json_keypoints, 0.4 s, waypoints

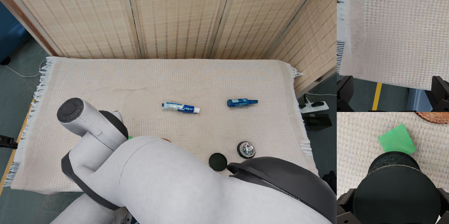R 287 250 153, 0 -1 -100, -92 -39 0, 82. L 214 570 283, 0 1 -100, 20 -98 -1, 85. Camera 133 3 876, 37 3 -93, 6 -100 -1
{"right": {"points": [287.1, 250.7, 272.8, 334.6, 269.6, 152.8, 240.2, 230.2, 152.8]}, "left": {"points": [213.8, 568.7, 403.5, 224.9, 518.2, 283.2, 203.9, 621.0, 283.8]}}

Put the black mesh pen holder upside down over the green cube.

{"right": {"points": [297.1, 214.8, 270.8, 325.9, 227.0, 150.8, 268.2, 202.4, 150.8]}, "left": {"points": [214.8, 570.3, 403.3, 225.5, 519.6, 283.1, 204.7, 622.2, 283.5]}}
